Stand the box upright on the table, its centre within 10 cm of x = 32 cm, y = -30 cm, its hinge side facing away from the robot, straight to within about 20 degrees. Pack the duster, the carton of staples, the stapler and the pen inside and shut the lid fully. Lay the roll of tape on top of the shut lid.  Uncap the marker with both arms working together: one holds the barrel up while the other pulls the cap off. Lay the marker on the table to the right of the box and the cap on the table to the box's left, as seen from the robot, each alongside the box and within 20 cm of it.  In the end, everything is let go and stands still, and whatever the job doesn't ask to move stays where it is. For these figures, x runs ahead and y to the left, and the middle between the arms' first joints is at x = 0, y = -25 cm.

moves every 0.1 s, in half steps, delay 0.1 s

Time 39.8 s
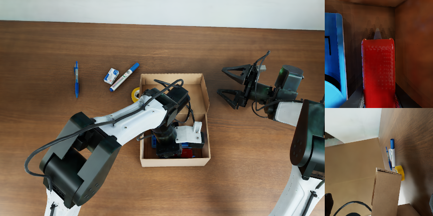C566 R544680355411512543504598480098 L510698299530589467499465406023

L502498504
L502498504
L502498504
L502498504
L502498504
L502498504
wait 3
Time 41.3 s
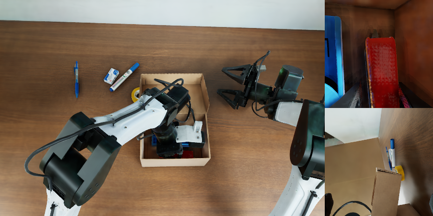C566 R544680355411512543504598480098 L510697300531589467499465406034

hold
L502464508504500498500
L507428516508500496500
L509402521514500493500
L507386522520500493500
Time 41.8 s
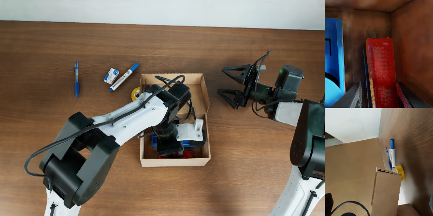C566 R544680355411512543504598480098 L511694300530589466499465406034

L507372516530502492500
L507366512536504494500
L477378515536492500500
L449392521532480504500
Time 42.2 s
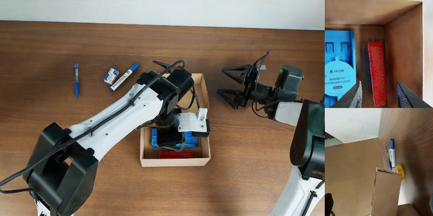C566 R544680355411512543504598480098 L511677303532591476498475403034

L423426521522468507500
L409456520514458507500
L420486509507464510500
L424496509504462508500
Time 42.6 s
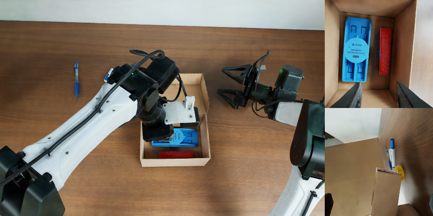C566 R544680355411512543504598480098 L501665307534594491511486402034

L423494511504460508500
L432492508502466506500
L431488514504464504500
L427494519504460504500
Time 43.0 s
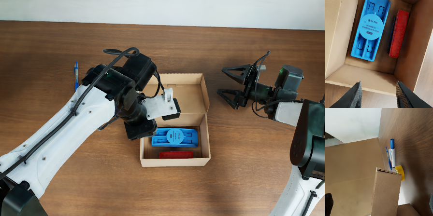C566 R544680355411512543504598480098 L490664310532595497529488405034

L437496514504466506500
L437496520504464506500
L434498526504460506500
L441500522502466504500
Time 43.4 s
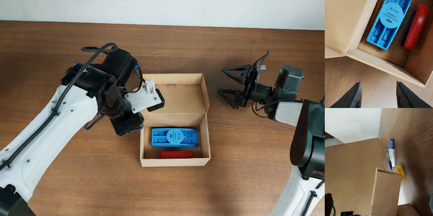C566 R544680355411512543504598480098 L481664314531595504545489411034

L446500531504466504500
L449498543504466504500
L451500547504466506500
L445502554504462506500
